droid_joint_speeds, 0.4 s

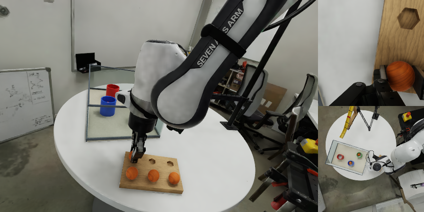R joints 16 48 -1 -114 -1 163 -30, 551 155 31, -1 0 -100, -74 67 0, 33. Camera 342 450 397, 45 -78 -44, -77 -58 25

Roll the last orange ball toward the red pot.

[-0.03, -0.34, 0.00, -0.26, -0.01, -0.07, -0.03, 1.00]
